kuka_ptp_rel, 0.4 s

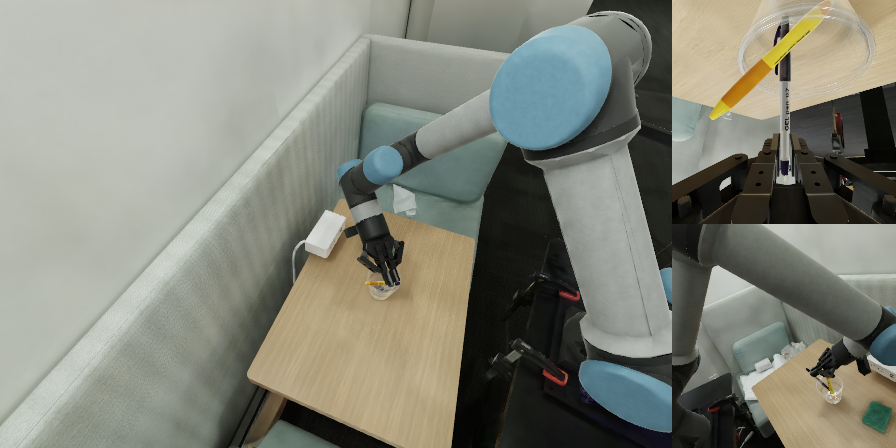R joints -198 -45 96 -83 -78 7, 437 51 135, -72 45 -53, -53 -85 0, 9. Camera 362 502 817, 31 -58 -75, -85 -53 6

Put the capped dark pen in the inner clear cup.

PTP_REL {A1 -0.02, A2 0.02, A3 -0.06, A4 0.18, A5 -0.05, A6 -0.03}
GRIP(48.6)
